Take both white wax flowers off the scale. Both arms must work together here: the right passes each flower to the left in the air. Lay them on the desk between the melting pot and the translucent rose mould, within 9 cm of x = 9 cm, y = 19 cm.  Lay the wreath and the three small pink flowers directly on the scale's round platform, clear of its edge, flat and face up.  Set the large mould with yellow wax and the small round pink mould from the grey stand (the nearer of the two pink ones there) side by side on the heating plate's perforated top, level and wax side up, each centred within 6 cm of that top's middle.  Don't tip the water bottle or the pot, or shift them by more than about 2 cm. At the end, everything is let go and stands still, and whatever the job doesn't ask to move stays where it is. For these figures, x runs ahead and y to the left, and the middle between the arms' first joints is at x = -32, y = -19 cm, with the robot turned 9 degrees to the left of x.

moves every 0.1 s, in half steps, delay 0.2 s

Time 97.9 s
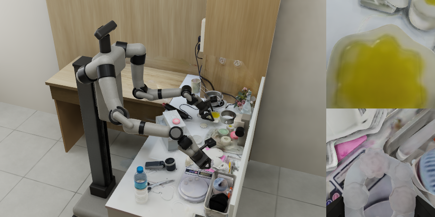C534 R550801548549585519538499408056e449735575 L582814683570571492489499401082e467772695

R466526472501512508500e494508500
R490510495
R497504503
R496504501
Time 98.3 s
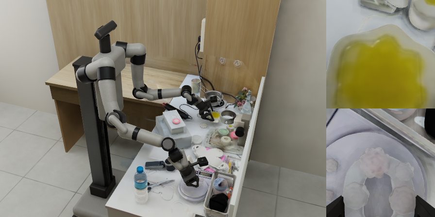C534 R541808539546588512525500403056e445738574 L582814683570571492489499401082e467772695

R496506501
R494506502
R496504501
hold
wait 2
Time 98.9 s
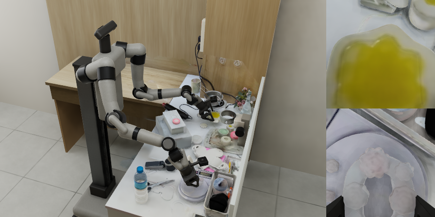C534 R541808539546588512525500403056e445738574 L582814683570571492489499401082e467772696

hold
L504496499502502499490e501500504
L512482498502508493490e504500516
L522462496501516485490e504500535
L530444493501526478490e505498554
L533428486501534474490e508494569
L528416473502544471490e511488581
L517406460505554468490e513480593
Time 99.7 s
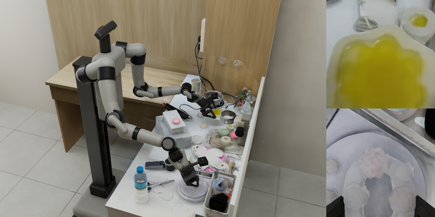C534 R541808539546588512525500403056e445738574 L587805682576563480473502404082e468771705

L498406448509562471490e514470601
L472416436510568475490e515458605
L446426428512574481490e516446607
L419442425514578486490e517434605
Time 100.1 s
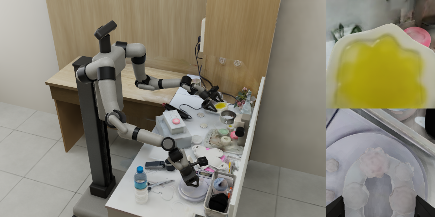C534 R541808539546588512525500403056e445738574 L587786671572549450438514423082e470765723

L394460432519580493490e518422600
L373478444521580499490e517414592
L358494463521578505490e515406582
L353508482523576511490e515402571
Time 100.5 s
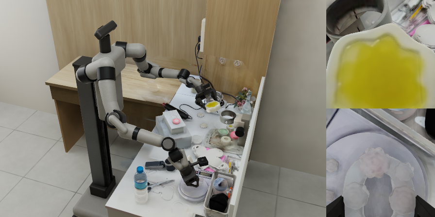C534 R541808539546588512525500403056e445738574 L567776656538552423408524470082e474751742

L351514501524570514490e513402559
L359514516523562517490e511406547
L369512527521554518490e509414535
L386510533519544517490e506424528
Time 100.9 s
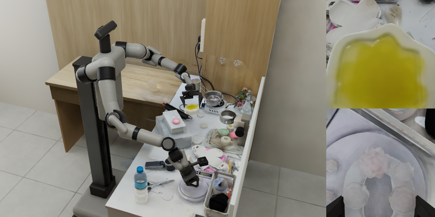C534 R541808539546588512525500403056e445738574 L537778654493565425404515522082e476734754

L407506532514536516490e504436518
L429508528512526515490e504454511
L460504519507514508490e502472506
L487498505e501488502
